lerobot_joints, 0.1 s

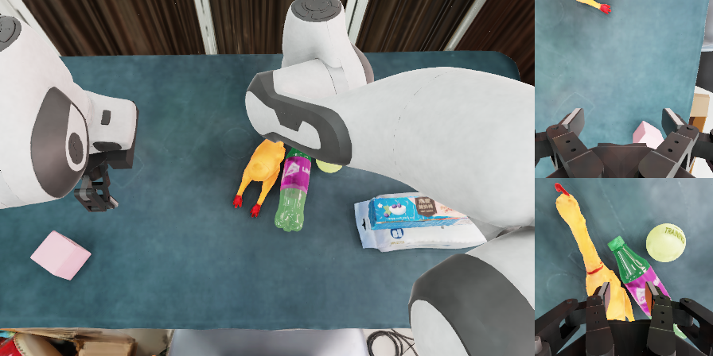R joints 17 20 5 -113 -2 133 17, 563 -18 146, -1 1 -100, -62 -78 0, 40. L joints 23 -31 -16 -150 -9 120 54, 375 292 273, 0 0 -100, -100 -10 0, 85. Camera 133 11 875, 39 4 -92, 7 -100 -1
{"right_j1.pos": 17.0, "right_j2.pos": 20.3, "right_j3.pos": 5.4, "right_j4.pos": -113.1, "right_j5.pos": -1.7, "right_j6.pos": 132.9, "right_j7.pos": 16.7, "right_grip.pos": 47, "left_j1.pos": 23.2, "left_j2.pos": -30.6, "left_j3.pos": -16.0, "left_j4.pos": -149.7, "left_j5.pos": -9.2, "left_j6.pos": 119.7, "left_j7.pos": 53.5, "left_grip.pos": 100}

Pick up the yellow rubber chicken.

{"right_j1.pos": 16.6, "right_j2.pos": 32.3, "right_j3.pos": 6.3, "right_j4.pos": -100.2, "right_j5.pos": -4.1, "right_j6.pos": 132.2, "right_j7.pos": 8.5, "right_grip.pos": 47, "left_j1.pos": 23.2, "left_j2.pos": -30.6, "left_j3.pos": -16.0, "left_j4.pos": -149.7, "left_j5.pos": -9.2, "left_j6.pos": 119.7, "left_j7.pos": 53.5, "left_grip.pos": 100}
